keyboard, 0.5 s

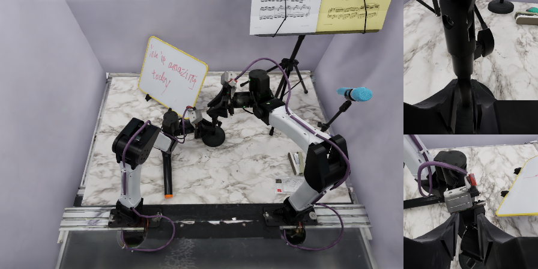R 25 691 512, -98 17 7, 7 -1 100, 24. L 40 854 529, 97 1 24, 24 0 -97, 16. Camera 949, -1 87 50, 100 1 0

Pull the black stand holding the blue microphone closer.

R> d37 r45 s3 i3 q1 j2 L> x16
